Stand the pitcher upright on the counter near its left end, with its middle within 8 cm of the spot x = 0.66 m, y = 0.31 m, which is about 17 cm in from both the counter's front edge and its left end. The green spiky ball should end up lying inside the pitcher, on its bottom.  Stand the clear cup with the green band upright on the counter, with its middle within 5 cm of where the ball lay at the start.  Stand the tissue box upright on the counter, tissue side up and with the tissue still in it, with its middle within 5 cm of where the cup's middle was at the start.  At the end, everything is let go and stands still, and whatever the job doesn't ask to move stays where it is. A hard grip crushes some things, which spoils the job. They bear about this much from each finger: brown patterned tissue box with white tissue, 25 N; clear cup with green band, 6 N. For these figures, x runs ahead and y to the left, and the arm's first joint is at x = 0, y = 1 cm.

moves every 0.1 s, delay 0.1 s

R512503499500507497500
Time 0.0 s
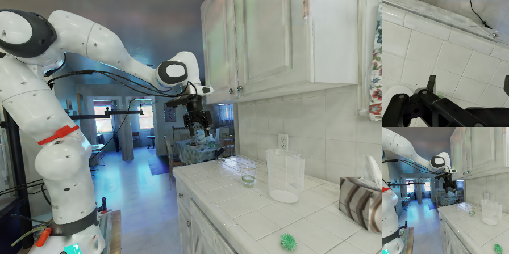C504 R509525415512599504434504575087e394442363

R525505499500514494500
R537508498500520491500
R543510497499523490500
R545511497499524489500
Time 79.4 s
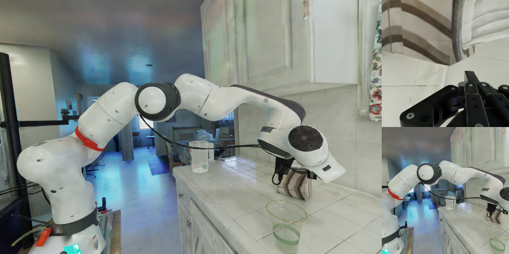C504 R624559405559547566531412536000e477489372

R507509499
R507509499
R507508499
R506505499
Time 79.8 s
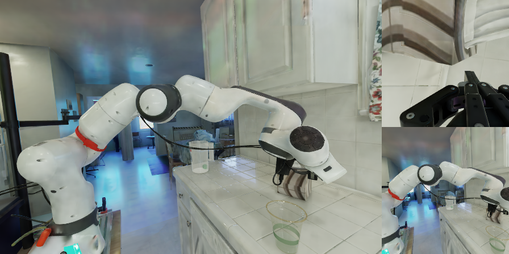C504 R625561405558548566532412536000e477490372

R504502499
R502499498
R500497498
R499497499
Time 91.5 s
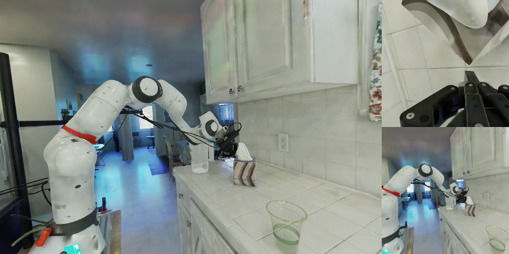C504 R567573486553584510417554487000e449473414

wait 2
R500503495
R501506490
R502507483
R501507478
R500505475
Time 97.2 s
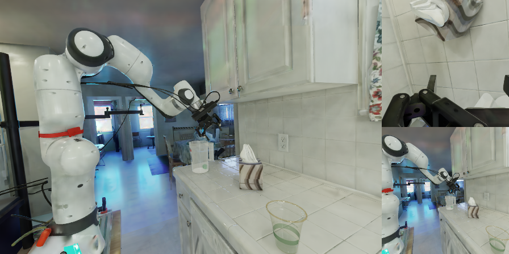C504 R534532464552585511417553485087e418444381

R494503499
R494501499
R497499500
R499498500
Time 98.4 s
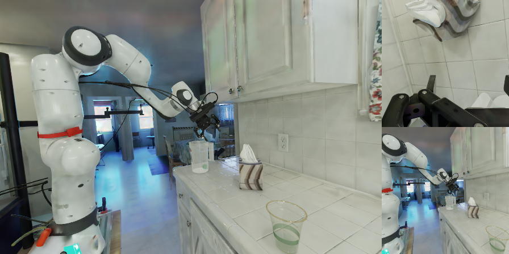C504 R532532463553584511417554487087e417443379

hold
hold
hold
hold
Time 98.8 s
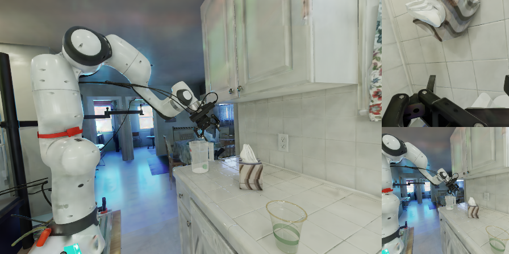C504 R532532463553584511417554487087e417443379

hold
hold
hold
hold
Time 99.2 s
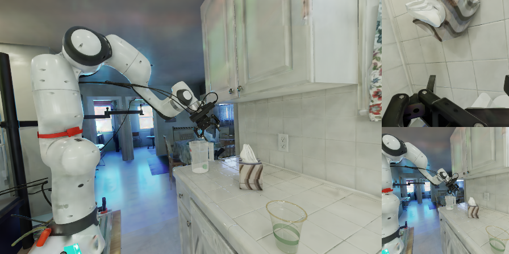C504 R532532463553584511417554487087e417443379

done
